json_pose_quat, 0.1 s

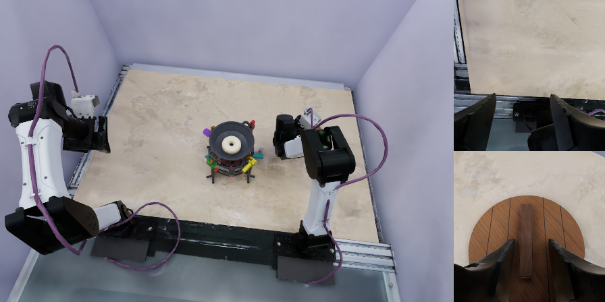R 448 -331 38, 62 -74 -26, -76 -65 1, 40. L 197 388 208, 36 -1 -93, 9 -99 4, 66. Camera -118 -37 864, 47 3 -88, 10 -99 2
{"right": {"position": [0.448, -0.331, 0.038], "rotation": [0.258, 0.720, -0.332, 0.551], "gripper": 0.040}, "left": {"position": [0.197, 0.388, 0.208], "rotation": [0.013, 0.982, 0.049, 0.182], "gripper": 0.066}}

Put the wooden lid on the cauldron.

{"right": {"position": [0.461, -0.335, 0.033], "rotation": [0.252, 0.720, -0.332, 0.555]}}
